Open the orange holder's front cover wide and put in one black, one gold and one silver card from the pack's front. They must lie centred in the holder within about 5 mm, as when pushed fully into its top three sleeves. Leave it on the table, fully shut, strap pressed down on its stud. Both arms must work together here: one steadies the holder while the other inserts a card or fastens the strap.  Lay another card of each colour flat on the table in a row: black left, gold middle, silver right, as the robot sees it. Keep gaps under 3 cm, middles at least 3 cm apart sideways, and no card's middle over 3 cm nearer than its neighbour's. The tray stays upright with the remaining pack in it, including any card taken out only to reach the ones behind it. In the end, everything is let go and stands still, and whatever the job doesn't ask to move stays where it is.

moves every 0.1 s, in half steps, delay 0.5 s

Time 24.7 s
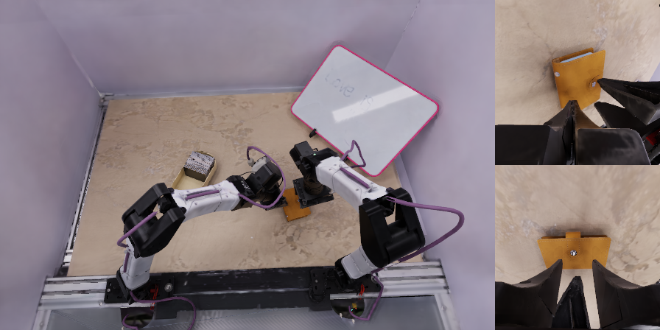C562 R544725336516599504524500403042 L530728336550580533579442519000

R505516505 L480570487497496507500
R503512508 L473576484496496511500
R505508505 L469580481494496513500
R505508505 L466586479493496517500
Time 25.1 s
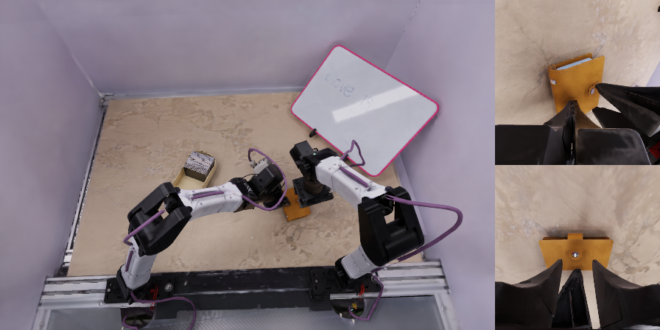C562 R544726337516599505526501403042 L533729337552577536577439520000

R505508505 L462592478491496520500
R505508503 L460592476491496522500
R505510503 L460592476489496522500
R505512503 L458592476490496524500
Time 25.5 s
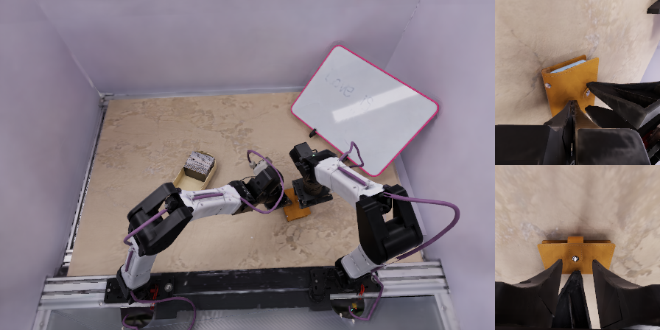C562 R544728337516599505526501403042 L534729338557573538573434519000

R505510503 L457592474488496524500
R505508503 L457592474488496524500
R505506503 L458592476488496524500
R505506505 L457592474488496524500
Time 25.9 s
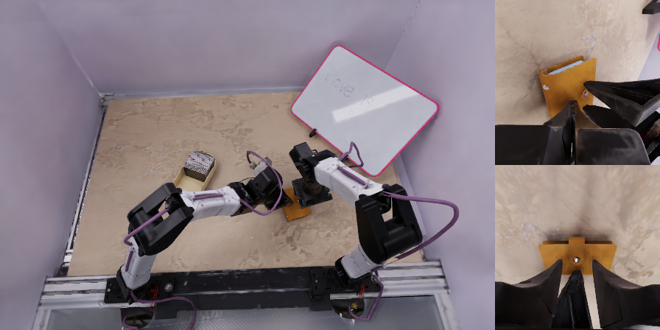C562 R544729338516599506526501403042 L535729338559571539571432518000

R505506505502500500460 L457592474488496524500
R505504505502500500460 L457592474488496524500
R503504508504500499473 L457592474488498524500
R504504501500500498482 L455592475488496526500
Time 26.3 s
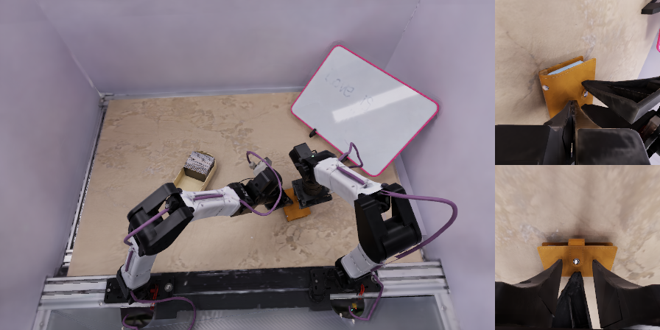C562 R544729338516599505526501403042 L535729338559571539571431518000

R504504501500500498482 L455592475488496526500
R506504501500500498482 L455592475488496526500
R504504501 L455592475488496526500
R504504501 L455592475488496526500
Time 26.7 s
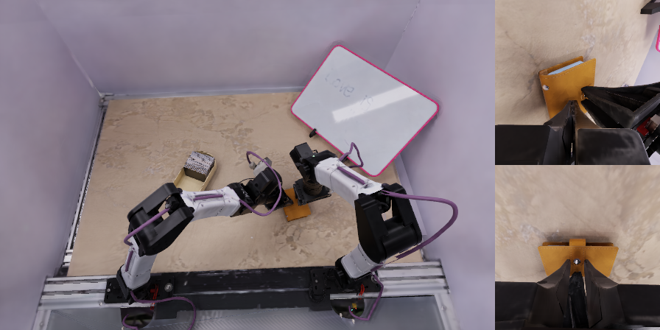C562 R544729338515599505526501404019 L535729338559570539570431518000

R504504501 L455592475488496526500
R504504501 L455592475488496526500
R504504501 L455592475488496526500
R504504501 L455592475488496526500
R506496501498500502490 L456592477488496526500
R506490501497500509490 L455594475488496526500
R506484501494500523490 L455592475488496526500
R506480501492500536490 L455592475488496526500
R504478501491500546490 L455594475488496526500
R502476502489498548490 L455594475488498526500
R500476500490498550490 L453594473488498526500
R496474499490494552490 L451594473486498529500
R489474498489492556490 L451590471487498530500
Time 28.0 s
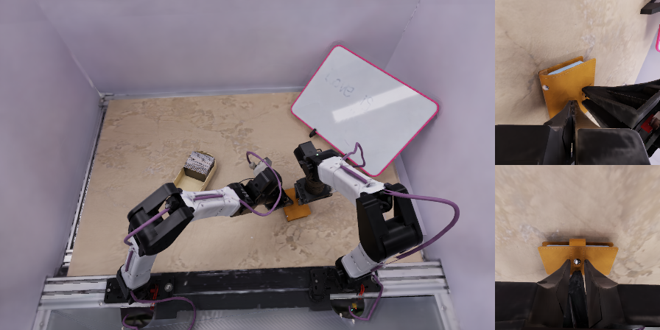C562 R544729338505600501526500404019 L535729338559570539570431518000

R488472498489492558490 L449590472487498530500
R486474498493492544490 L449588472487498530500
R483474497496492527490 L449590472487498530500
R483474497500492514518 L449590472487498530500
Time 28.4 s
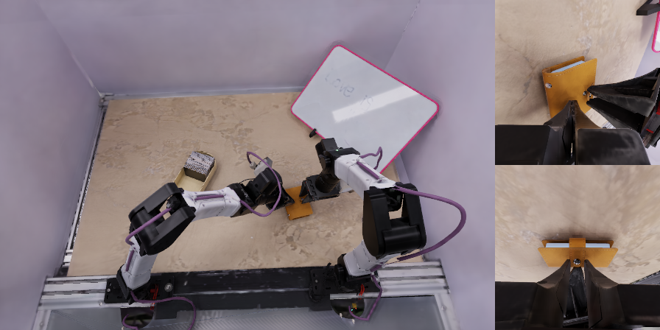C562 R546728338485599496523500403019 L536729339561568540568429517000

R488474498499492508518 L449590472487498530500
R488468498506484511516 L458562478487498530500
R490464500510480513500 L470536487487498530500
R490460502517474516500 L481510493487498530500
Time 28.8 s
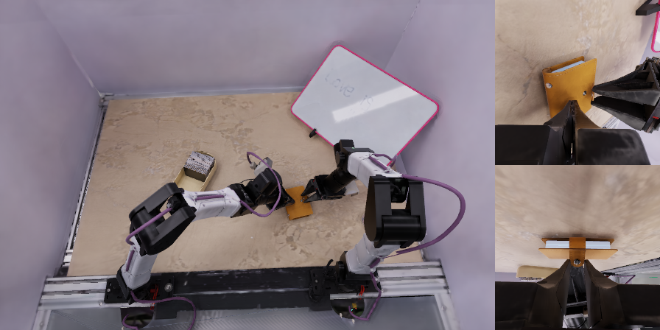C562 R547728339463593492523500403019 L536729339561568540568429517000

R490460504514478514500 L481506495488498528500
R491454506521472517500 L481492493491498522500
R491448507527464518500 L485474492496498515500
R495448509531462519500 L476448492498498511540
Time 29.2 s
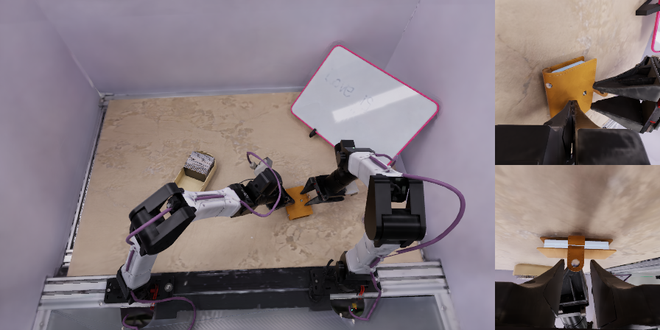C562 R547728338462592491527502404036 L536729339561569540569429517000

R497448509533462519500 L466422489501498508540
R497450509533464519500 L455400487503500506540
R497452509533464519500 L432406482504498512513
R497458507531464519500 L427402487510496511508
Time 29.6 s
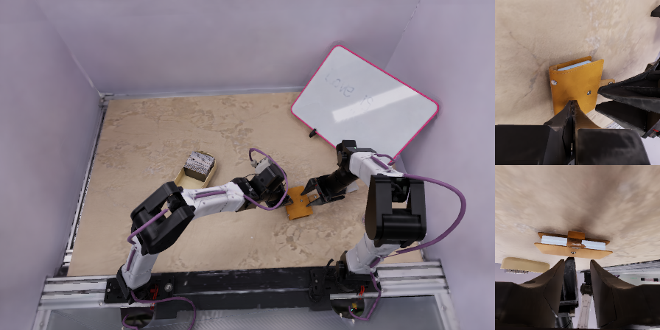C562 R548728337460591492537508408036 L535729338553577536575438522000

R499462506531466519500 L421406488512494512500
R499464506531466519464 L414416491512494512500
R499466504533466519464 L410424492512492514500
R497468505533464519479 L406430493510492515500
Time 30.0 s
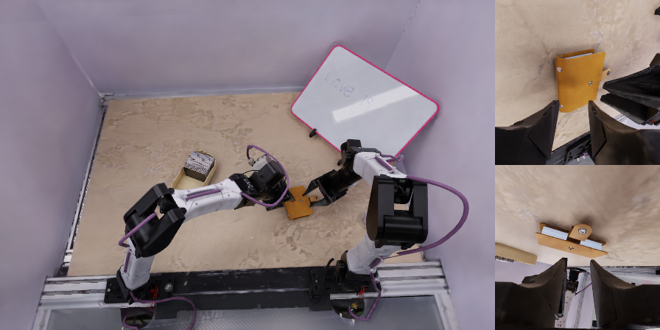C562 R550726337456590495551520416036 L530724336548581534579443524045

R496470503533464519500 L404432495512492514500
R496474503531466519500 L404432497512492514500
R496476503529468520500 L409436498512492514500
R492478501525474516500 L429446501512492510500
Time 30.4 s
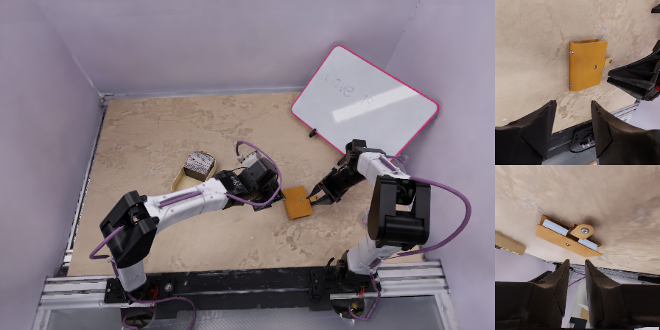C562 R552725337452588498561531428011 L520713332542583536583449523050

R492482501527468518500 L452462504509494507500
R492488499532462521500 L471476507507496503500
R494494501536456525500 L483480509506498501500
R492500501538454524500 L487478510508498497500
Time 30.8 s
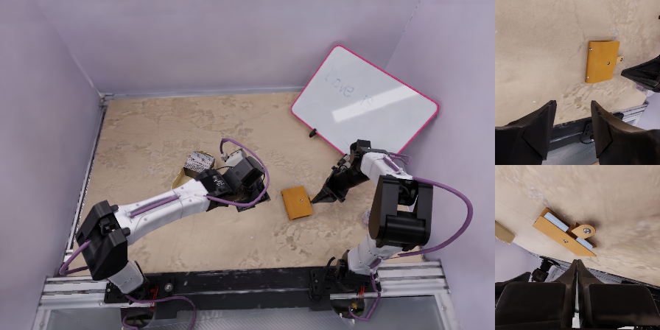C562 R553725337448586500570542442000 L507706330534586539586455524050

R486502502538452524500 L492476511508496497500
R483502505541450526500 L494476513509496494500
R481500507543450526500 L496476513509496494500
R481502507543452526500 L498478511507498495500
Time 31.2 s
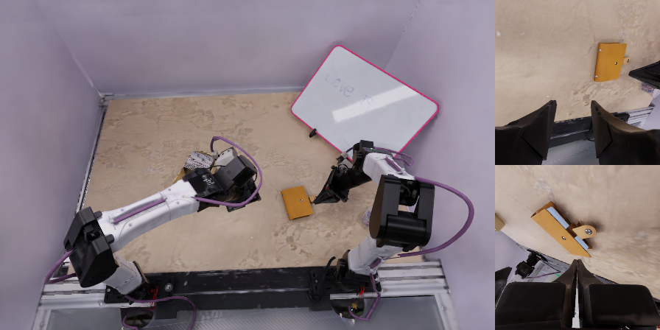C562 R555725336445583502575551458000 L501703329529587541588459525050

R481494509534464523500 L501484508505498495500
R481494509527472520500 L505494505
R481494509521478519500 L507500503
R481496509519478519500 L506500501
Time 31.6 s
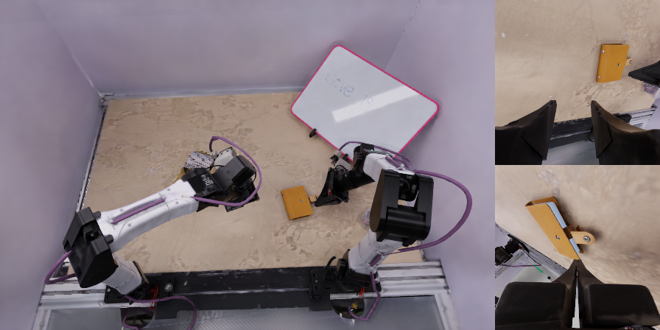C562 R555728336439579501578560483000 L500702329528587541588460525050

R481498507519480519500 L506502501
R479494507517482518500 L504502499
R481488509515488516500 L502504500
R481482509510492515500 L502504498
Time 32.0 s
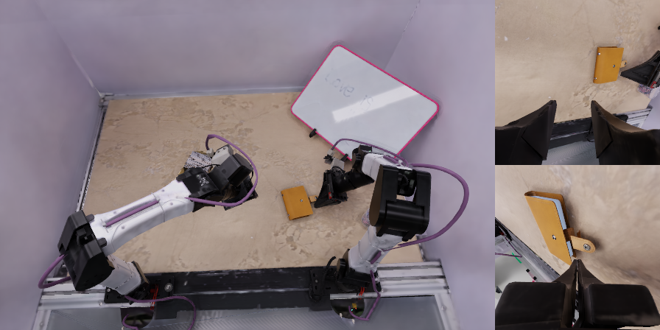C562 R555731336435576500576565505000 L499700330529585544587458525050

R481480507506496513500 L500504498
R479480507504498514500 L500504498
R479480507504498514500
R481482507504498512500
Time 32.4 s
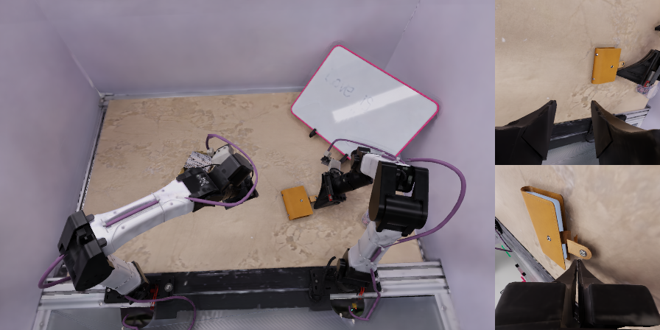C562 R555733336433574498573567515000 L500699330529585545587457524050

R487484506502500510500
R493488505
R496490503
R498494502
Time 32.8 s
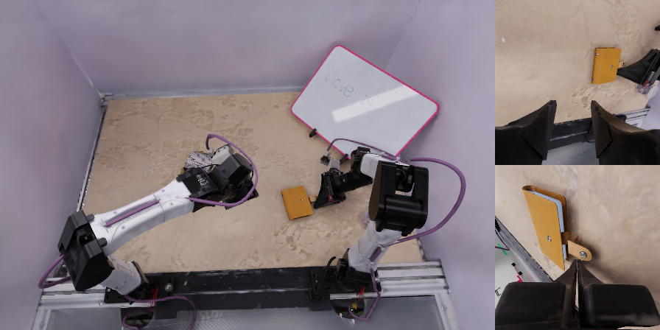C562 R554733336432573499572567518000 L500700330529585545587457524050

R501496504
R503498504
hold
hold
